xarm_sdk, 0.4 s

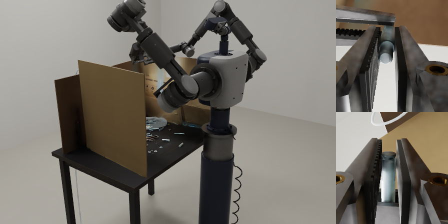R 584 -5 487, 49 84 -21, -55 11 -83, 10. L 554 28 511, 69 -49 -53, 43 87 -26, 10. Camera -712 1445 870, 55 -76 -34, -81 -59 0
right.set_servo_cartesian([584.1, -5.1, 486.6, -104.4, 31.4, -37.9])
right.set_gripper_position(118)
left.set_servo_cartesian([554.5, 28.2, 510.9, -154.4, 53.7, 175.0])
left.set_gripper_position(110)

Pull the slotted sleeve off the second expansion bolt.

right.set_servo_cartesian([586.9, -8.6, 485.3, -105.8, 31.3, -40.1])
right.set_gripper_position(65)
left.set_servo_cartesian([535.9, 40.8, 524.9, -154.7, 53.7, 174.4])
left.set_gripper_position(0)
